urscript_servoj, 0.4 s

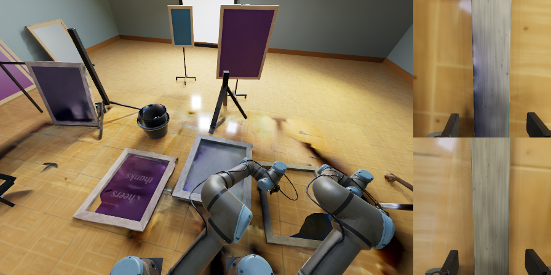R joints -140 -153 -59 -60 90 -43, 409 -938 57, -1 1 -100, -13 -99 0, 72. L joints -138 -157 -50 -65 90 -41, 463 -478 64, 0 0 -100, -12 -99 0, 73. Camera -59 -42 1145, 70 -2 -71, -1 -100 2
servoj([-2.4477, -2.6710, -1.0229, -1.0505, 1.5639, -0.7511]) # right
rq_move(45) # right
servoj([-2.4005, -2.7411, -0.8721, -1.1286, 1.5667, -0.7119]) # left
rq_move(43) # left

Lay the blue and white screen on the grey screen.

servoj([-2.4475, -2.7121, -1.0131, -1.0185, 1.5639, -0.7509]) # right
rq_move(47) # right
servoj([-2.3979, -2.7810, -0.8618, -1.1030, 1.5614, -0.7168]) # left
rq_move(47) # left
